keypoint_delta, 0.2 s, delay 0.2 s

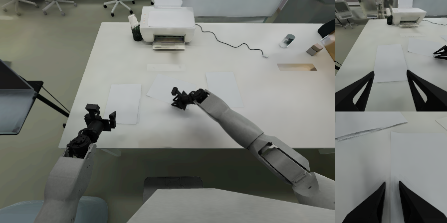R 46 764 447, -67 70 25, 35 0 94, 31. L -293 605 291, 7 47 88, 100 0 -7, 79. Base. Head 0 63. Camera 787, 1 89 45, 100 -1 0

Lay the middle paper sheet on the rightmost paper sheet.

R500506502498501495501501503 L500500500504500500495500500 B500500500
